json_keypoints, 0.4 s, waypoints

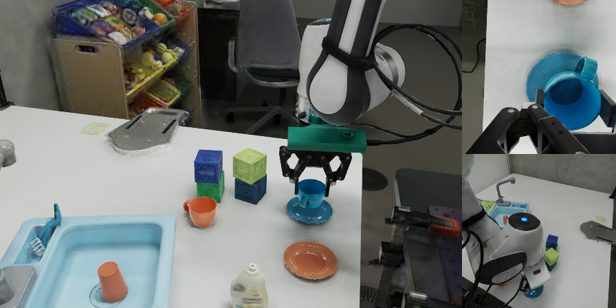R 362 -253 63, -1 0 -100, 99 12 -1, 58. Camera 340 492 569, 22 -84 -50, -97 -25 0
{"arm": {"points": [363.6, -253.5, 183.2, 323.1, -257.7, 63.7, 400.7, -248.1, 62.7]}}

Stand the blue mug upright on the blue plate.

{"arm": {"points": [363.5, -261.2, 163.1, 344.2, -263.7, 43.2, 381.4, -258.7, 43.0]}}
